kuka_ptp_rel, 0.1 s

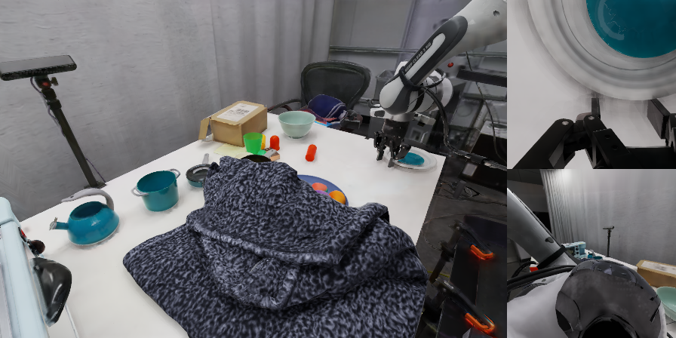R joints -27 27 -8 -123 8 150 -103, 459 -332 16, -1 0 -100, -88 47 1, 50. Camera 297 569 500, 57 -62 -54, -75 -66 -4

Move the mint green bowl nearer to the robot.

PTP_REL {A1 0.49, A2 -0.65, A3 0.22, A4 0.37, A5 0.07, A6 -0.39, A7 0.67}
GRIP(42.3)
